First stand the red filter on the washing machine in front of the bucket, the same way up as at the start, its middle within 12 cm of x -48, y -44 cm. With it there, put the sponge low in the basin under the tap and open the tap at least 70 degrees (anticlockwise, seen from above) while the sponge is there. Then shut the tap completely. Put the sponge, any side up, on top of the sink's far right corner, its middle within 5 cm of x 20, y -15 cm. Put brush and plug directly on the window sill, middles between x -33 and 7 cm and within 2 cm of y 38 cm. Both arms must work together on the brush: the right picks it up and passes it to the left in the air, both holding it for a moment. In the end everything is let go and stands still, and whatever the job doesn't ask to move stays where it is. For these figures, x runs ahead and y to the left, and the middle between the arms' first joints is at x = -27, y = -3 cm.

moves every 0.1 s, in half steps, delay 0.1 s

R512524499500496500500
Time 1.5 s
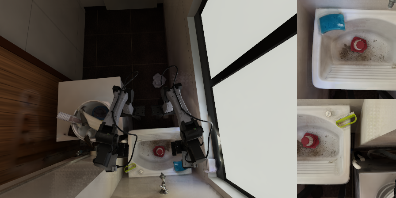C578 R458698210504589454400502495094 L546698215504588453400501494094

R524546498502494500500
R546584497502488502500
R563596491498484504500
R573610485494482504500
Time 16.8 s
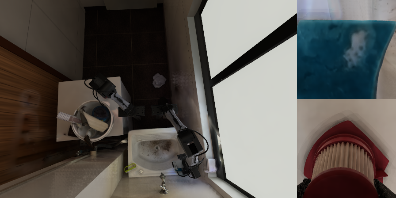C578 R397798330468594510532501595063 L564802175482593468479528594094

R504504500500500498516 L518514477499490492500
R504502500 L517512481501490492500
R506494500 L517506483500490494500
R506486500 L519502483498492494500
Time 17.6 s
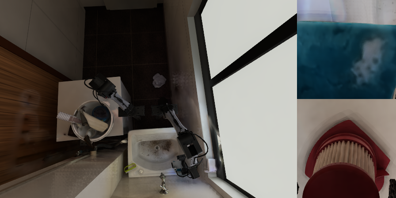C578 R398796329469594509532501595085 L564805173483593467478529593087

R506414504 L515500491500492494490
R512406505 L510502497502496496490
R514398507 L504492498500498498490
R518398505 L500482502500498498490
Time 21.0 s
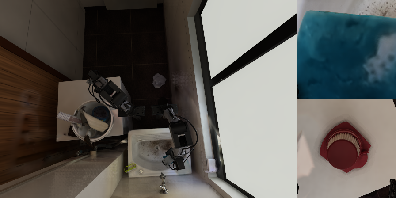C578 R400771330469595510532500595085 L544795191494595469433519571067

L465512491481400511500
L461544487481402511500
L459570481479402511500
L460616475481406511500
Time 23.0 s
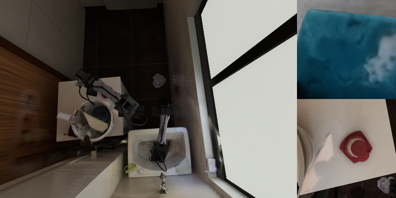C578 R399732309461592506504496600085 L521861185516594468404508474067

R532510312488456493500 L508526503494498494500
R535512322490460493500 L510522503496498494500
R537510330492462493500 L510520505496498494492
R550506339494460496500 L510520505496498494500
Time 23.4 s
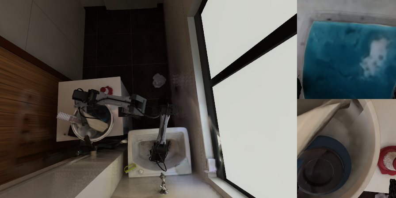C578 R400732281460591492476498597085 L521862185516593468404508474078

R561502348494458498500 L510520507496498494504
R583496360494454500500 L510518507496498494522
R596492369492450499500 L509512509498498494519
R611490380492446501500 L504496504498498496508
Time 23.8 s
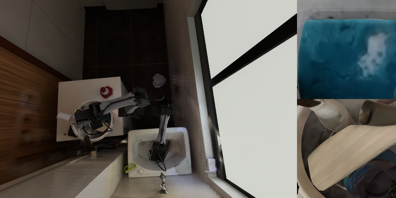C578 R408730254463590476447500585085 L522864186518593467404509474089

R500500500500500500500 L500500500500500500500
R500500500500500500500
R489504511502506498500
R518496473498484500500
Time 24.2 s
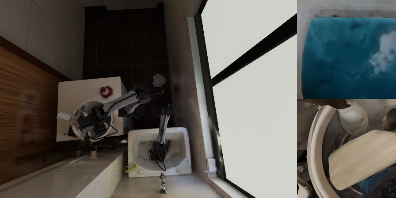C578 R412729248463589473440500580085 L522864186519593467404510473093

R511494485498492502500
R507494490
R507494490
R528490474496484502495 L500492502
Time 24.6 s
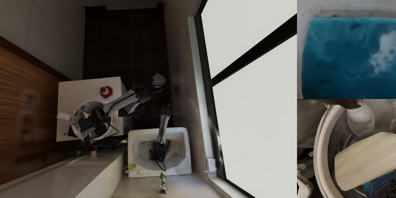C578 R413730246465589471438500578085 L522864186519593467404510473093

R545488461494476504495 L500482504
R575482437492462505490 L499470508
R598482425492454503491 L499456512
R617486414492448501495 L497432508
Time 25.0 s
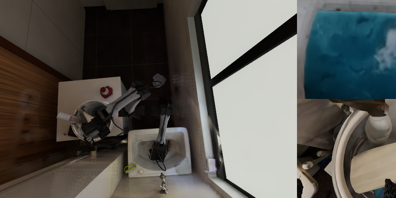C578 R421727238467587462425500566075 L523864188519593468404510473093

R621488413494448502500 L496412496
R623486415492456503500 L497382482492500501500
R619480412487462507500 L502362478488500503500
R615474410483476509500 L511338487490500503500
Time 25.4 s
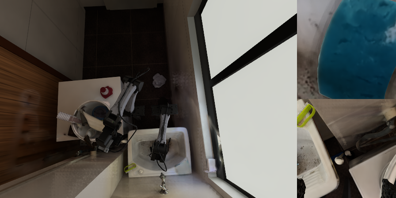C578 R445725223483585450406501534072 L524854194520594472404512474093

R611470408479486509500 L521324493490500503500
R613464406473498508500 L530316502492504503500
R613460408467508508500 L543316513494506502500
R615458410463520507500 L556326528498516504500
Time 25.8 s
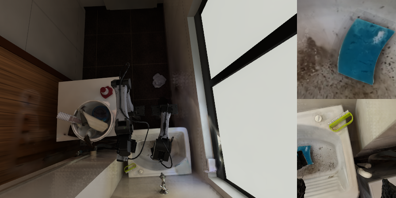C578 R468724210491582443401498513072 L527827194520592466405510472093

R617456412461530507500 L559338542502524506500
R619456412458534505500 L568352553501538508500
R619454412456536503500 L572360557501550510500
R616456416456536503500 L572376561499562512500
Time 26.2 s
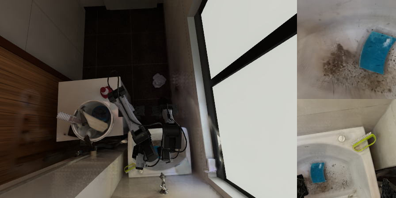C578 R492721199486574434401495514072 L540801199518590461403509476093

R618454416456536503500 L564390561499568514500
R618458422458534503500 L540414557501568514500
R616462428460532503500 L518432555501566514500
R592468443466528505500 L497446540501558514500
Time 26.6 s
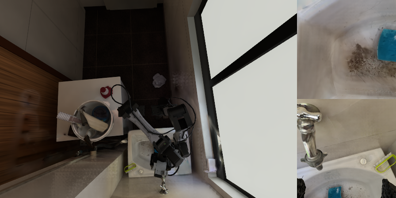C578 R517716186479561424403497524072 L556784206507590457400506495093

R569476455471524508500 L496444522495550514500
R540484473481520511500 L487452507493538512500
R526490480485518513500 L482462501491528509500
R507498492491514513500 L476468498491520509500
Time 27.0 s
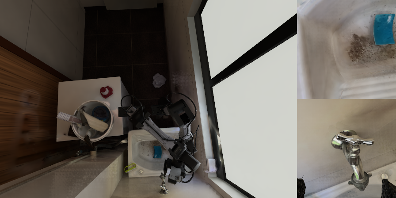C578 R532712178474551418405503531072 L559780211497591459401502512093

R494506500495512514500 L480470497489514509500
R488510503499508514500 L484468493489510507500
R488510503499508512500 L487468491489510507500
R492510501499506512500 L491474491490508505500
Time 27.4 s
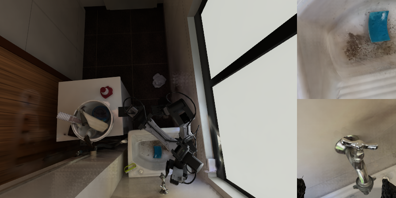C578 R533711177472548417406503534072 L557779211493591459401501517093

R492510501499506512500 L494484494494504506500
R494510502499504510500 L496492496
R496506502500504506500 L498496498
hold
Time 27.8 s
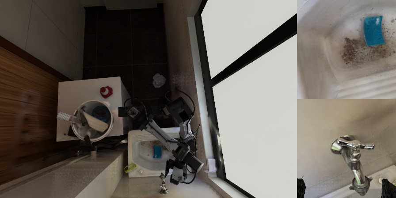C578 R532712177468547418407499536072 L556776210490589456402499520093

hold
hold
hold
hold
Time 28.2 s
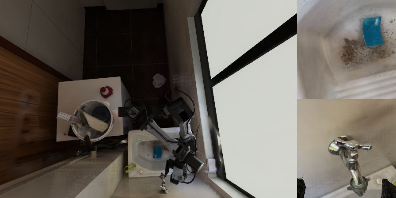C578 R532712177467546418407498537072 L556776210489589456402498520093

R487510483502500500500
R474520466502502500500
R464530449504504498500
R455542436504504498500
R461546437
R474550442506498498500
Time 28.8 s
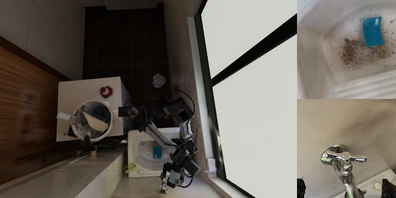C578 R526714171463545419409498541072 L556776210490589456402498520093

R490544451506494496500
R493540457504492496500
R493536461504494496500
R493532465504494496500
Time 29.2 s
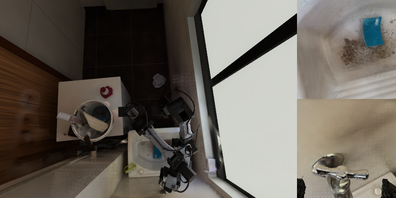C578 R523718165462546420409498541072 L556776210490589456402498520093

R494528469502494496500
R496526474502494496500
R496522478502494496494
R497522482504494496494
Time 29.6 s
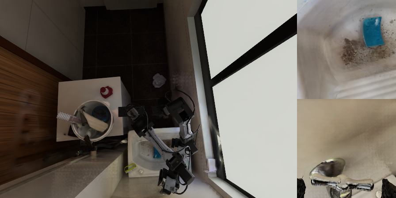C578 R522720162463546419409498541071 L556776210490589456402498520093

R497522486504496498488
R497524486504496498488
R497522488504496498488
R499522486504496496488
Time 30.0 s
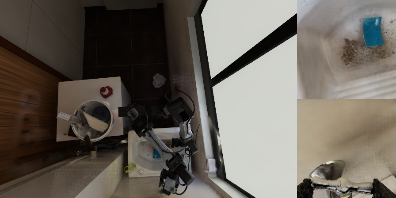C578 R522720162463546419409498541056 L556776210490589456402498520093

R501522486504488496488
R501520488502480496494
R503520486500462496494
R503520486502448496494
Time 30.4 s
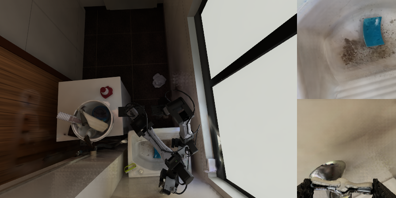C578 R522720162465544417407498538056 L556776210490589456402498520093

R505520486502432494504
R507520486502422496500
R509520487502416496500
R511520487500414496500
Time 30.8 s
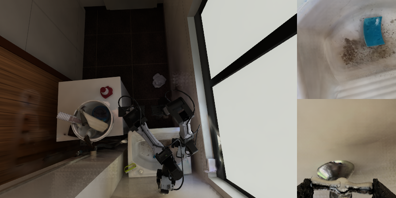C578 R522720162492543410400500509056 L556776210490589456402499520093

R513520489498412496500
R515520489498410496500
R517520489496410496500
R517520491494410496500
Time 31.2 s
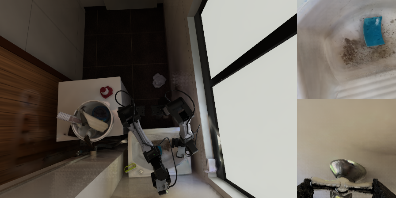C578 R522720162534543416407500463056 L556776210490589456402499520093

R519520493492412493500
R521520493493416491500
R521520493495428490500
R520520495497438492500
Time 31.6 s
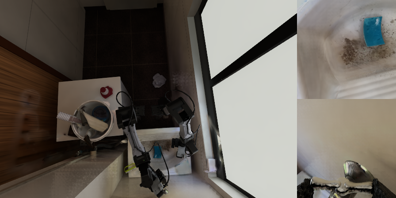C578 R522720162563540434428500431056 L556776210490589456402499520093

R518520495500454494500
R519520493502464494500
R513520491504480496500
R513520491506492498500
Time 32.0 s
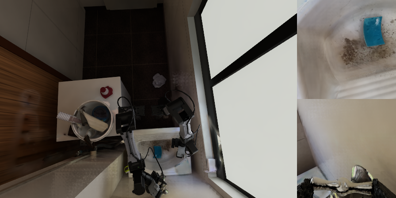C578 R522720162580535452449498414056 L556776210490589456402499520093

R513520491508500499500
R513520491508502501500
R513520491508502501500
R513520491508502501500
R513520491508502501500
R513520491508502501500
R513520491508502501500
R513520491508502501500
R513520491508502501500
R513520491508502501500
R513520491508502501500
R511520489510514501500
R511520489510526501500
R509520487512548501500
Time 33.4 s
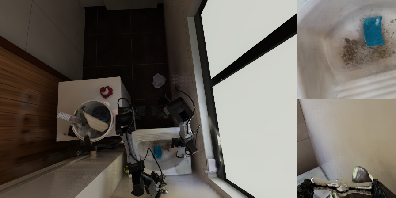C578 R522720162581535452450498414056 L556776210490589456402499520093

R507520486514568501500
R505520484516584501500
R503522482516592499500
R501522482514596499500
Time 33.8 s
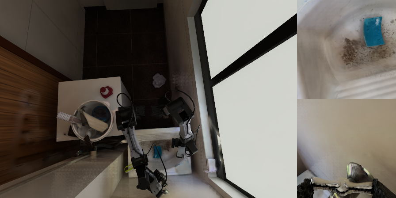C578 R522720162560540431425500434056 L556776210490589456402499520093

R499522482512596497500
R497522482508596497500
R495522482508594499500
R493522481508592499500
